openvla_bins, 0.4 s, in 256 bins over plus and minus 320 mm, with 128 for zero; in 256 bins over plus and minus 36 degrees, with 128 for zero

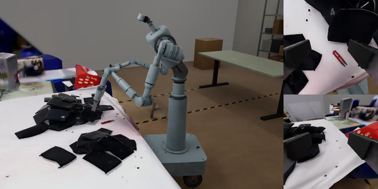R -379 -222 2512, -94 34 6, -7 -34 94, 88. L -360 97 1937, -35 87 36, 11 -34 93, 88. Base. Head 0 66. Camera 912, 0 -94 -34

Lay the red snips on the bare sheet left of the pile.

128 128 128 128 128 128 254 151 146 149 144 91 59 254 128 128 128 128 128
